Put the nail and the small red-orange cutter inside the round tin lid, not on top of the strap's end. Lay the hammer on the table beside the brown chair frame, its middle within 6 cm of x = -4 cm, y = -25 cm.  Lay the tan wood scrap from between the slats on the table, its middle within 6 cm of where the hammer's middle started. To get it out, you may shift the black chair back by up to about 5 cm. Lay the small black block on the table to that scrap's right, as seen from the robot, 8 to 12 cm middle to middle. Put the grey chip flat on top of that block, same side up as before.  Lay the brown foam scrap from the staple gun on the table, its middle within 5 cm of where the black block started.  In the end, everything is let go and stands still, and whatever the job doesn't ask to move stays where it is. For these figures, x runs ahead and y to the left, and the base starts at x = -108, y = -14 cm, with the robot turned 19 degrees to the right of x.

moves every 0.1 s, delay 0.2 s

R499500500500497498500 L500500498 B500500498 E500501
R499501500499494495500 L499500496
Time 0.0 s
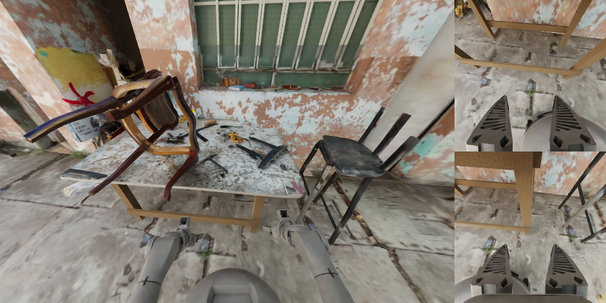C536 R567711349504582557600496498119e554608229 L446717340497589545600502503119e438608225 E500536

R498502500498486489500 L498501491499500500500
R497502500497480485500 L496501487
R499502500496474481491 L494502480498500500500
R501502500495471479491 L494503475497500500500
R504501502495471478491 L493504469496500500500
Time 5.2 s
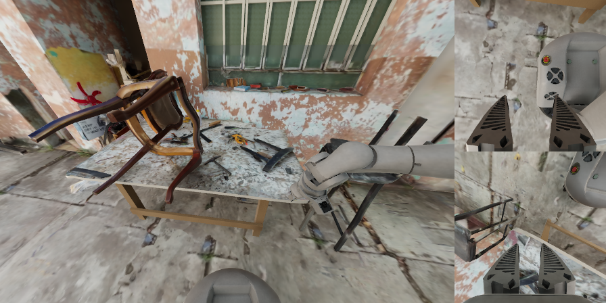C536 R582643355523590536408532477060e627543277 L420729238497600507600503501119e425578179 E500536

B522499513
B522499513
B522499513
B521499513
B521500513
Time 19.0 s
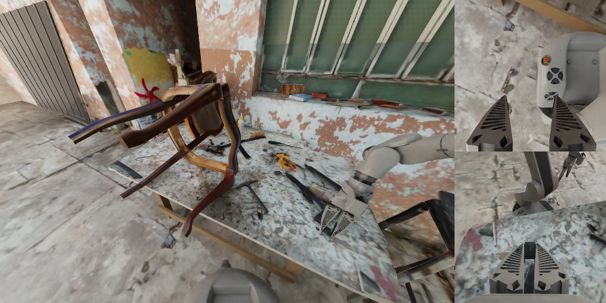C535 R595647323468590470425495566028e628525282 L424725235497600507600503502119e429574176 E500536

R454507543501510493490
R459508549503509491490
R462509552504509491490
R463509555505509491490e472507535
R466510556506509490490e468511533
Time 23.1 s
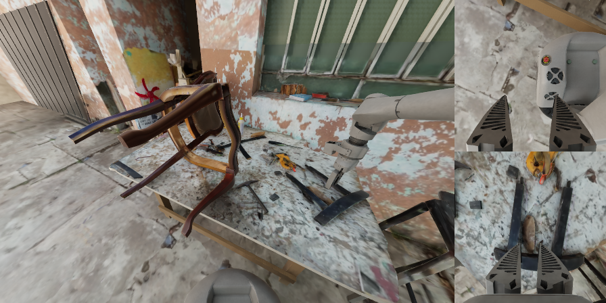C535 R632634367499600507592498540048e620525295 L424725235497600507600503502119e429574176 E500536

R521505493502512500500
R509504495501506501500
R505503495
R502503496
R501503497
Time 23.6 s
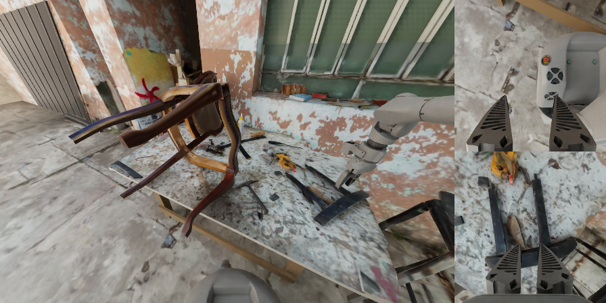C535 R642634367500599512598497521048e623528291 L424725235497600507600503502119e429574176 E500536

R501503497
R500503497
R500502498
hold
hold
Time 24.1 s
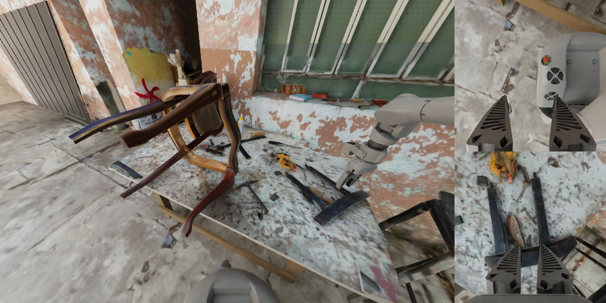C535 R642635367500599512598498520048e623528291 L424725235497600507600503502119e429574176 E500536

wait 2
R500506499
R499511499500501500500
R499524499500503500487
R500536499500504500487
R500543497500504500483
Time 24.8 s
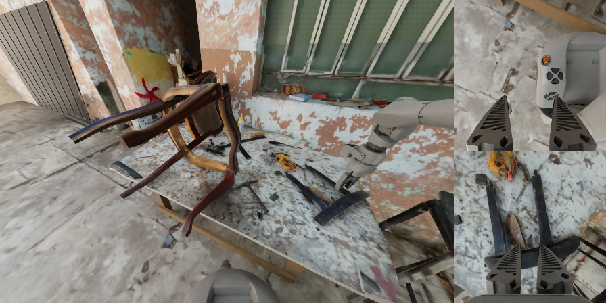C535 R641639367499599512598498518041e623531292 L424725235497600507600503502119e429574176 E500536

R500544496500503500490
R501534497499502500495
R501523498
R498515501
R498511501
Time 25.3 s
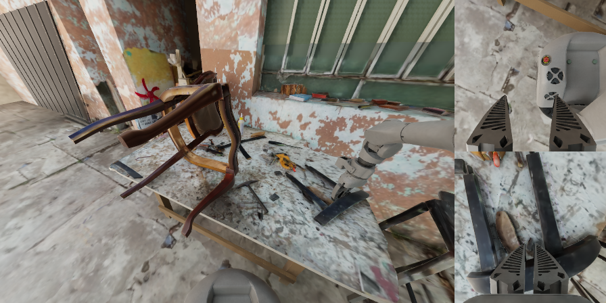C535 R642657366500599512599499513023e620540294 L424725235497600507600503502119e429574176 E500536

R498506501
R498502501
R498500501
R498499502
R498499501
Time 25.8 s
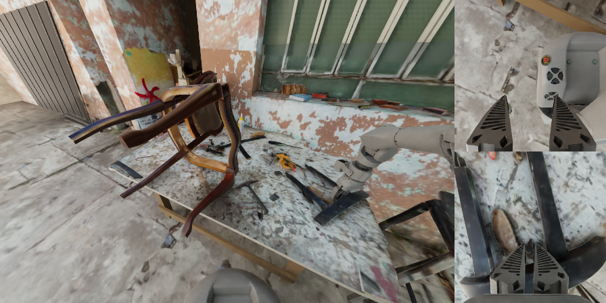C535 R642660366500599511599499514023e619542294 L424725235497600507600503502119e429574176 E500536

hold
R500500500501500500485
R501499501501500500485
R501499501500500500493
R501499501500500500493
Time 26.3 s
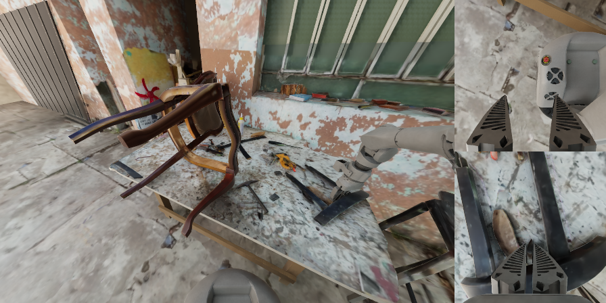C535 R641660365499599512599499514016e619542294 L424725235497600507600503502119e429574176 E500536

R502500499500500499493
R501501499
R500500500
hold
hold
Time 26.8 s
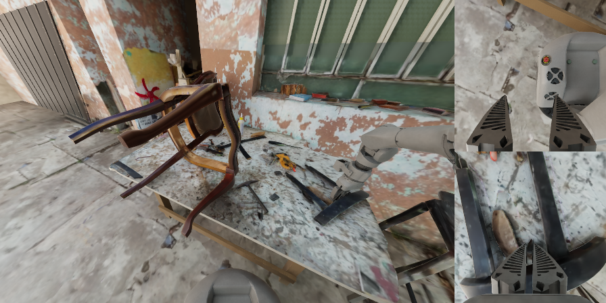C535 R641660366500599512599499514016e619542295 L424725235497600507600503502119e429574176 E500536

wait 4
R499495506
R498491511
R487481517500496501490
R478474520499493500490
R466473517498490500490
R457476512498487500490
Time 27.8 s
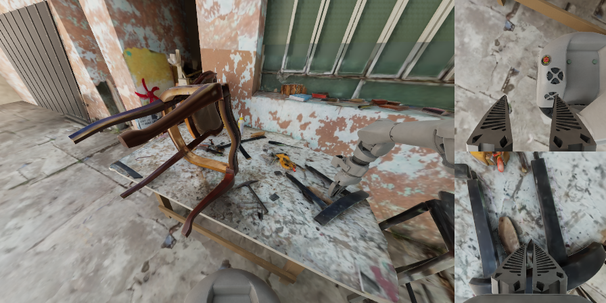C535 R635652372498599511598499519015e616539298 L424725235497600507600503502119e429574176 E500536

R452481507499485500490
R452484505499484499490
R451488503499484500490
R451491502499484500490
R451495500499484500490
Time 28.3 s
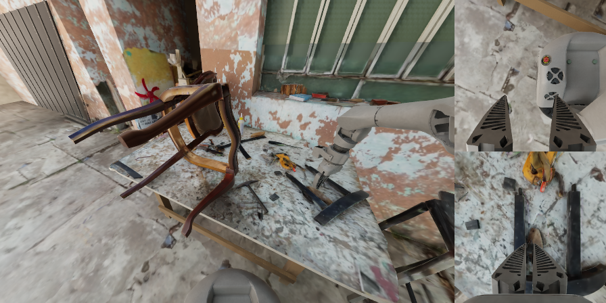C535 R609644375495600508590501544015e614531302 L424725235497600507600503502119e429574176 E500536

R450498499500483500490
R449501498501483500490
R448503498501484500490
R448508495501484500490
R447512492501484501490
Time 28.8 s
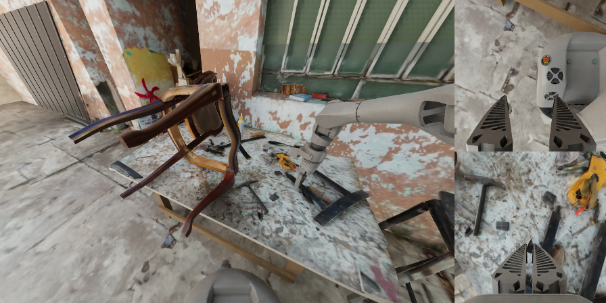C535 R584644373493600507574500567015e610529305 L424725235497600507600503502119e429574176 E500536

R450518488501485501490e494512504
R454522486501486501490e494515504
R471522483500490500490
R480515489501493500490
R489508495501497501490
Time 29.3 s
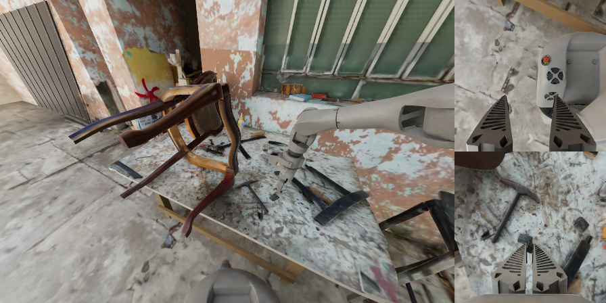C535 R565650368491599507559499581015e607531307 L424725235497600507600503502119e429574176 E500536

R494505496
R498503498
R498502498
R498502498
R498502498
R499502499
hold
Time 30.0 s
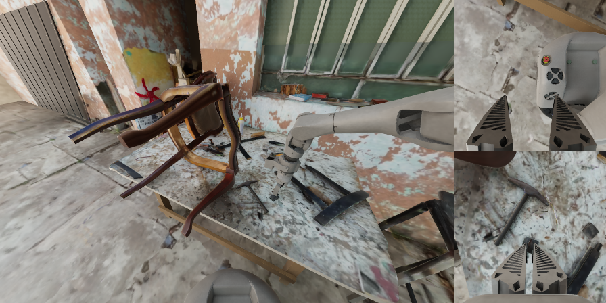C535 R562652367490599508557499582015e607533307 L424725235497600507600503502119e429574176 E500536

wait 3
R500506499499499499490
R501512499
R501514499
R502514498
R502509498
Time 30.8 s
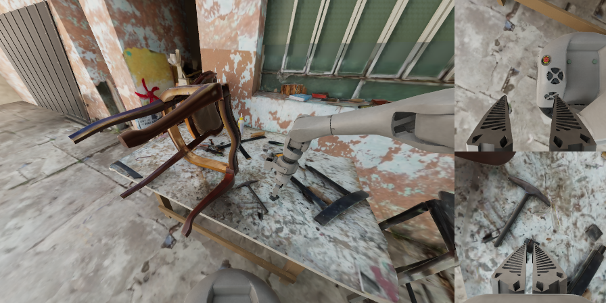C535 R562656367490599507556500583015e606534308 L424725235497600507600503502119e429574176 E500536

R503504499
R503502500
R503502500
R503501500500500499514
R503501501500500499514
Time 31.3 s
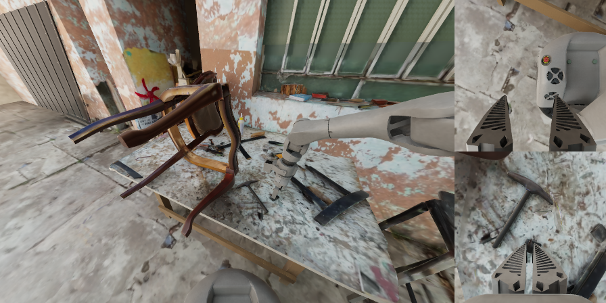C535 R562657366490599507556500583016e605536308 L424725235497600507600503502119e429574176 E500536

R503501501500500499511
R502501500
hold
hold
hold
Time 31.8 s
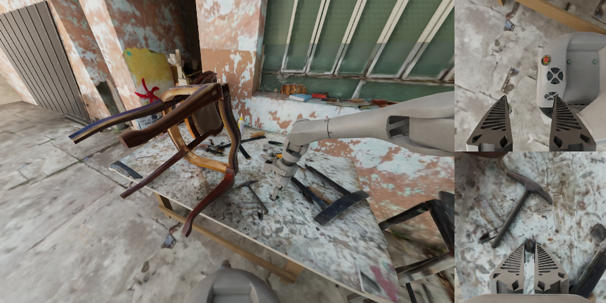C535 R562657367491599507556499583026e606535308 L424725235497600507600503502119e429574176 E500536

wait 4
R500493500
R500487500
R502479498501492501508
R503474495501484502508
R502478495501476503512
R502484495501470503510
R502489492501467503509
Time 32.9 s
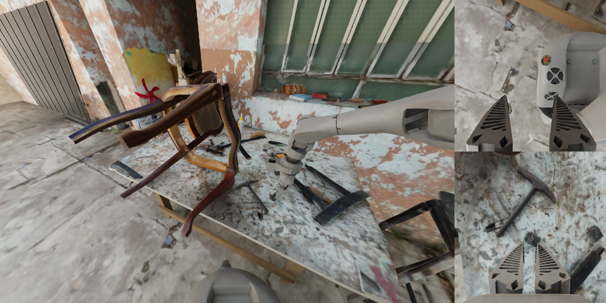C535 R567651363490599504532499595038e611528304 L424725235497600507600503502119e429574176 E500536

R501490491502466502505
R501492490502465502505
R502493490501465502500e515497484
R503494489501466502500e514501484
R503497486500467502500
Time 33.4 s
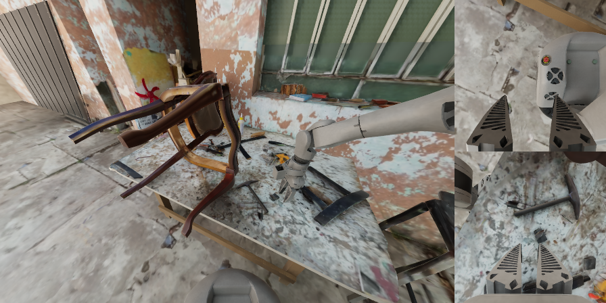C535 R572649358488599500476497597046e617522298 L424725235497600507600503502119e429574176 E500536

R504497485500467502500
R506496489501467501500
R507496488501467501500
R506496489501466502500
R506496489501466502500
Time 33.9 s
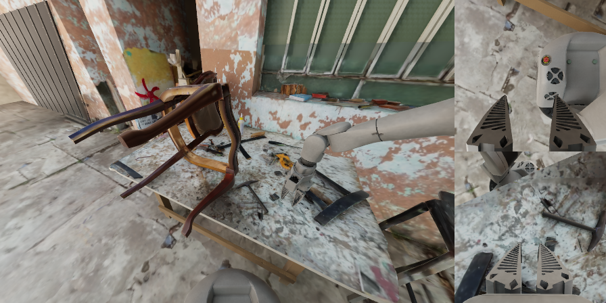C535 R577649352489599494425496566046e621522294 L424725235497600507600503502119e429574176 E500536

R506497488501466501500e502504497
R506497487501467501500e502505498
R506500484500468501500
R504500487500473501500
R502499490499478501500
